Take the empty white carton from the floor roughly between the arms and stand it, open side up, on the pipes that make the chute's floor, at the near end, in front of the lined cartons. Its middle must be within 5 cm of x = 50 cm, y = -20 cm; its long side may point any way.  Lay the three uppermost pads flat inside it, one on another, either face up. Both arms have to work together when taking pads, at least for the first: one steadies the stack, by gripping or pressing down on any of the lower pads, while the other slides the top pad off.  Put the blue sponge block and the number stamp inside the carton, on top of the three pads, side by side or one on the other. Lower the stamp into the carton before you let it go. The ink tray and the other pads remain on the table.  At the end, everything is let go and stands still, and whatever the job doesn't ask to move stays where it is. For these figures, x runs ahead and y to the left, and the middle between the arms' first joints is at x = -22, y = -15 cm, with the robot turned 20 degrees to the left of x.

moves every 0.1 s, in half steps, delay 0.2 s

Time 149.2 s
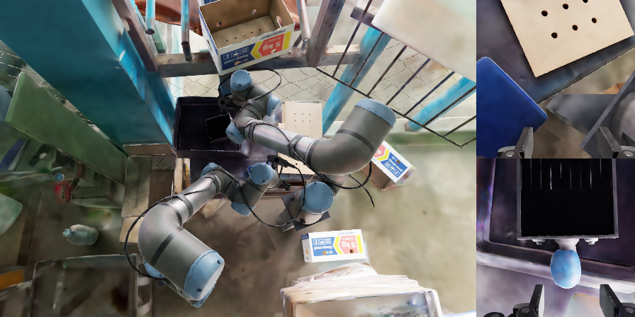C572 R501833403500600500481500598055 L538842331531594512586477454065

L471496491508506502500
L476496491508506502500
L485498493506502501500
L487496494504504500519
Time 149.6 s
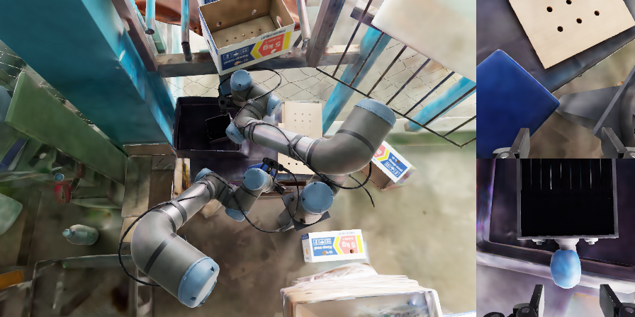C572 R501833403500600500481500598055 L533842329531594516583481449068

L485496495504504500519
L481496493506504501519
L483496494506502501506
L485498495504502500500
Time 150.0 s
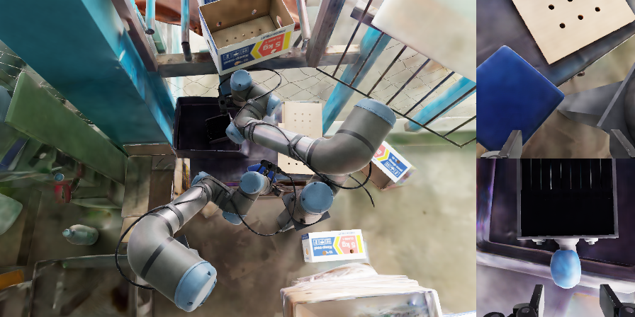C572 R501833403500600500481500598055 L530841328532593518582482446084

L486498496504504500500
L488498497
L489496495504504500500
L488496497
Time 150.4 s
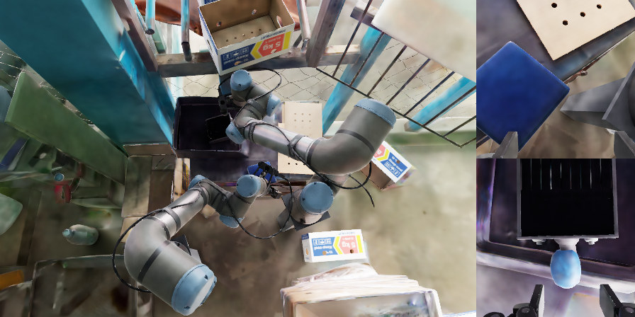C572 R501833403500600500481500598055 L527841327532593520581484444087

L491498496
L492498498502500501500
L493498497504502502500
L492498498
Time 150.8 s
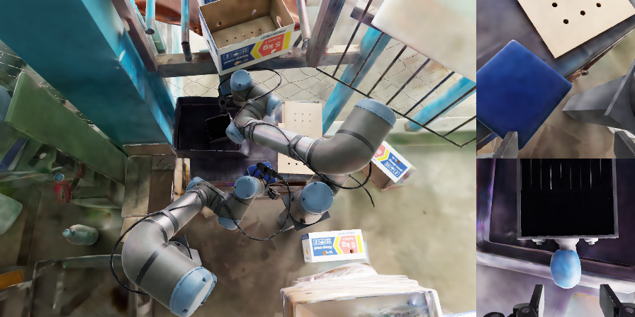C572 R501833403500600500481500598055 L526841327532592521580485443087

L493498497
L495498497
L495498497503502499500
L495498497
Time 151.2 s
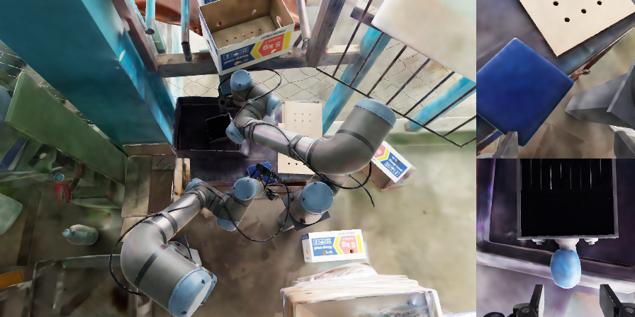C572 R501833403500600500481500598055 L525841326532592522580486442087

L495498497
L495498497
L494500495502502501500
L494498495
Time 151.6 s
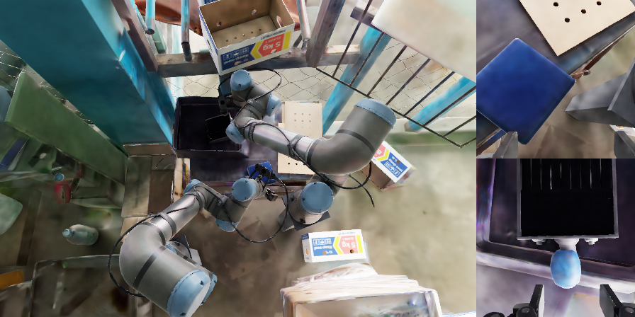C572 R501833403500600500481500598055 L524840326532592522579487441087

L495498497
L495498497
L496500498
hold
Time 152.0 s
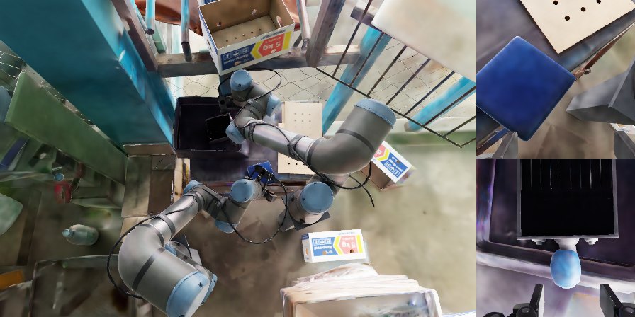C572 R501833403500600500481500598055 L523840326532592523579487440087

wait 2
L499500502504502500500
L501504507508506502500
L503512512514512504500
L505520518518518508500
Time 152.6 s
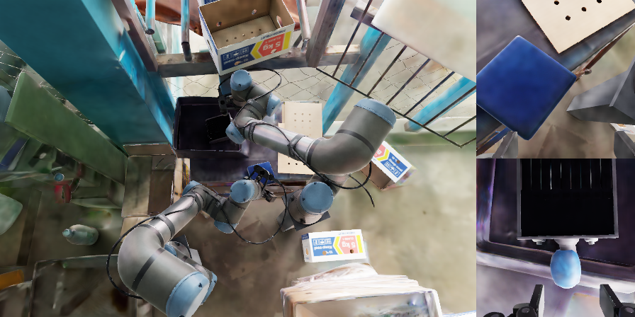C572 R501833403500600500481500598055 L522840326532592524579488439087

L507524523524522511500
L508526526529528513500
L510530527532530517500
L508530526537534519500
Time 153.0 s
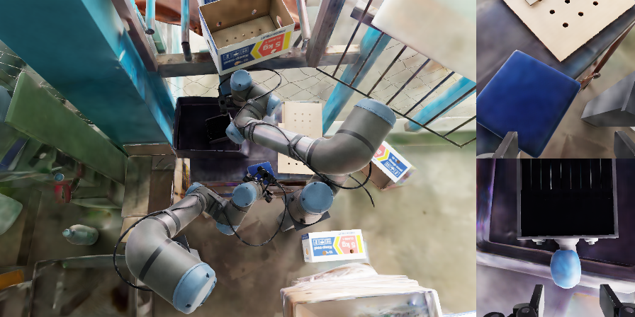C572 R501833403500600500481500598055 L524843330531590532571500430087

L506530525539534520500
L503528521543536522500
L503526517544536525500
L499520511545534527500
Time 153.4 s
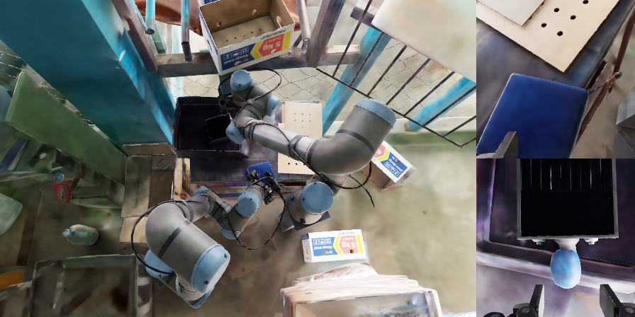C572 R501833403500600500481500598055 L525848335529584546554526420087

L495516506544532529500
L489512499542530528500
L485510495541528530500
L481506489539524529500
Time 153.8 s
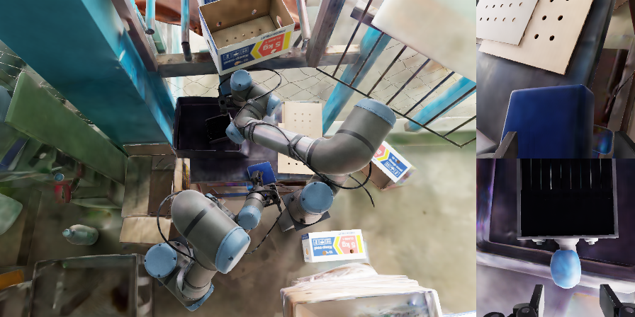C572 R501833403500600500481500598055 L525851337527573563529556422087

L478502485538520528500
L474498484535516525500
L473496481531514523500
L473496481527512522500
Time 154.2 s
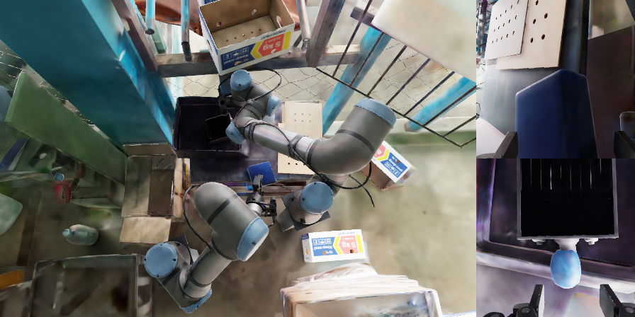C572 R501833403500600500481500598055 L521852335526560576507577437087

L475496482522510519500
L476496485517506517500
L482498487512504512500
L489500490507502508500
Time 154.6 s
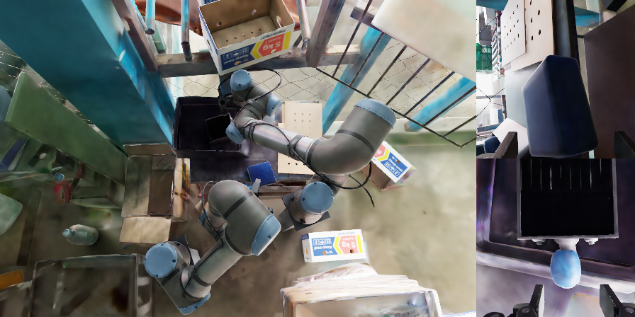C572 R501833403500600500481500598055 L517850332524550583492586450087

L495502496
hold
hold
hold
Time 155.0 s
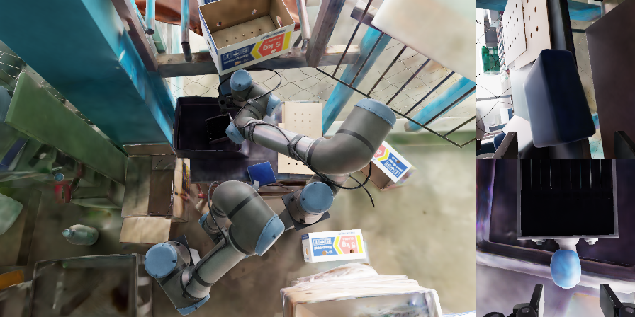C572 R501833403500600500481500598055 L515850330523547585488588455087

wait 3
R495528502
R490584502
R490608498
R495572496
R499520497
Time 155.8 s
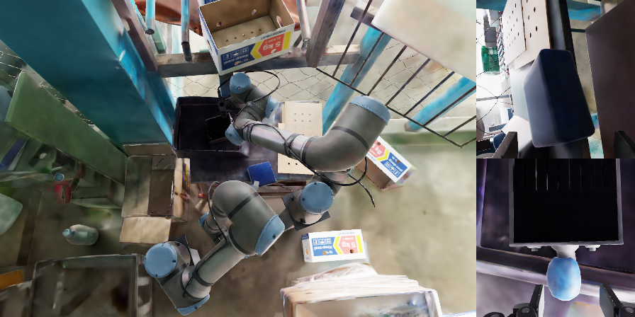C572 R500841404500600500481500598055 L515850330523547585487588454087

hold
hold
hold
R500500500500502500460
R499500502502502501460
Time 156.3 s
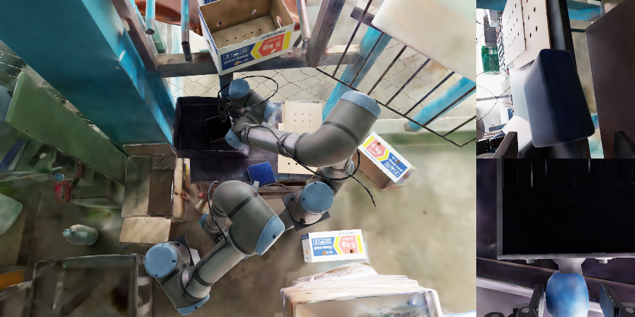C572 R499847403500600500481500598055 L515850330523547585487588454087

R499500502502500501460
R500500500500500500462
R501500498500500500463
R500500500500500500463
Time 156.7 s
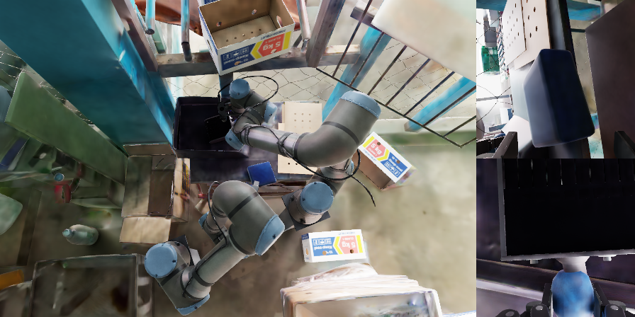C572 R499847404500600500482500598037 L515850330523547585487588454087

R499500502
hold
hold
hold
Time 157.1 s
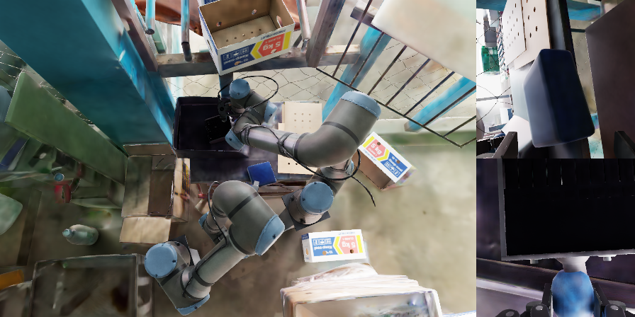C572 R499847404500600500482500598037 L515850330523547585487588454087

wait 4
R500480500
R500462500
R492422498
R484400497
R478382496
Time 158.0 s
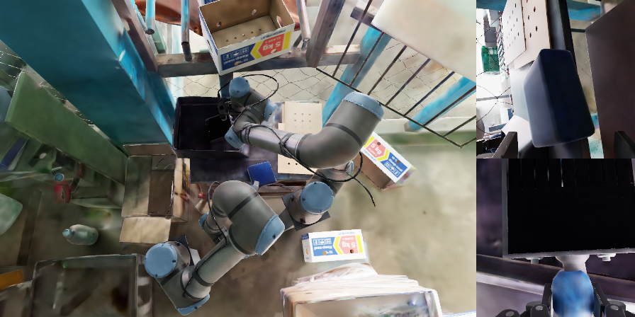C572 R499843403500600500482500598037 L515850330523547585487588454087

R478382496
R478382496
R478380496
R480382495
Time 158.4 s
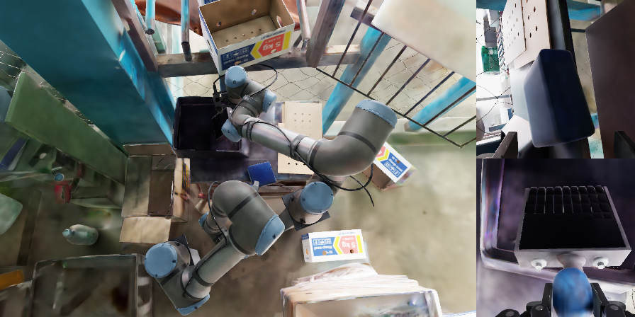C572 R496823403500600500482500598037 L515850330523547585487588454087

R480382495
R490412493501510503490
R501438489500520504490
R514452484499532506490
